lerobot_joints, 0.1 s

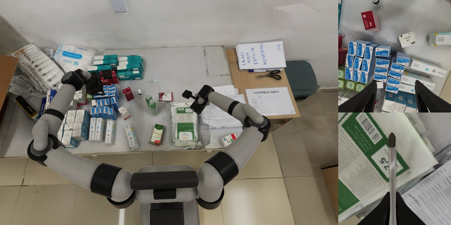R joints -71 45 -80 -92 59 57 -22, 426 -172 127, 2 14 -99, 78 -62 -7, 7. L joints -80 63 -69 -84 22 23 -74, 475 326 298, 8 -25 -97, -95 -30 0, 47. Camera -41 -17 1161, 40 0 -91, -2 -100 -1
{"right_j1.pos": -71.3, "right_j2.pos": 45.3, "right_j3.pos": -80.3, "right_j4.pos": -91.9, "right_j5.pos": 59.4, "right_j6.pos": 56.8, "right_j7.pos": -21.7, "right_grip.pos": 8, "left_j1.pos": -79.6, "left_j2.pos": 63.4, "left_j3.pos": -68.6, "left_j4.pos": -83.8, "left_j5.pos": 22.1, "left_j6.pos": 23.1, "left_j7.pos": -73.7, "left_grip.pos": 52}

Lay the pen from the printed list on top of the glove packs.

{"right_j1.pos": -75.0, "right_j2.pos": 40.2, "right_j3.pos": -83.6, "right_j4.pos": -90.6, "right_j5.pos": 71.3, "right_j6.pos": 59.2, "right_j7.pos": -11.7, "right_grip.pos": 1, "left_j1.pos": -79.6, "left_j2.pos": 63.4, "left_j3.pos": -68.6, "left_j4.pos": -83.8, "left_j5.pos": 22.1, "left_j6.pos": 23.1, "left_j7.pos": -73.7, "left_grip.pos": 54}
